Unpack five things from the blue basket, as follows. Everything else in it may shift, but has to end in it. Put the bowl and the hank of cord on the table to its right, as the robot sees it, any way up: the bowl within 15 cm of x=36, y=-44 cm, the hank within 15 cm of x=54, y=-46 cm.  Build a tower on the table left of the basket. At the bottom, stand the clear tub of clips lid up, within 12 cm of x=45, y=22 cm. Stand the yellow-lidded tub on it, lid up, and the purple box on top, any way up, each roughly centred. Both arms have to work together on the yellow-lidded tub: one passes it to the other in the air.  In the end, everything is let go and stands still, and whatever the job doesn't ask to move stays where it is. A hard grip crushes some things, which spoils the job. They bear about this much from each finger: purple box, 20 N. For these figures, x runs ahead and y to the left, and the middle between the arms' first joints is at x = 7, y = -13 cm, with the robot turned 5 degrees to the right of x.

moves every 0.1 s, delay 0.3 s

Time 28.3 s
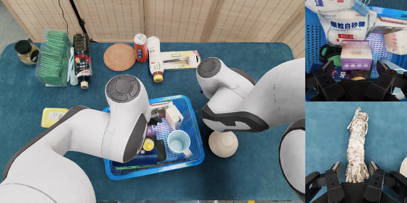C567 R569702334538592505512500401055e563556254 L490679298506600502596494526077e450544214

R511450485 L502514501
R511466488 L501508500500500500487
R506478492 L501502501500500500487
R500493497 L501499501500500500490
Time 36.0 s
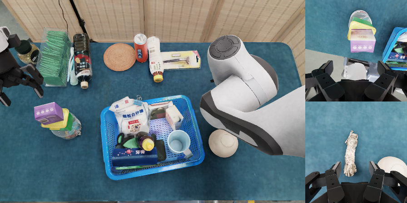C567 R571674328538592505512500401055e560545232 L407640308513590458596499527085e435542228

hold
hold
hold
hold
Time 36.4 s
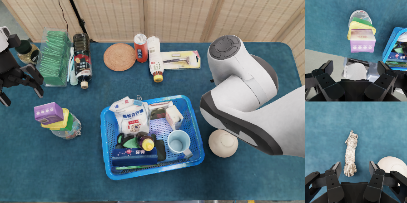C567 R571674328538592505512500401055e560545232 L407640308513590458596499527085e435542228

done
